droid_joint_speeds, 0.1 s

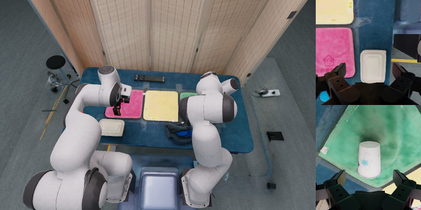R joints -134 -25 121 -130 68 138 31, 555 -333 118, 28 25 -92, -66 75 0, 85. L joints -1 -41 -1 -154 -1 113 44, 330 241 302, 1 -1 -100, -100 0 -1, 85. Camera -177 6 1170, 53 1 -85, 5 -100 2

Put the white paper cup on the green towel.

[0.16, 0.12, -0.18, -0.04, -0.20, 0.00, 0.13, 0.00, 0.00, 0.00, 0.00, 0.00, 0.00, 0.00, 0.00, 0.00]
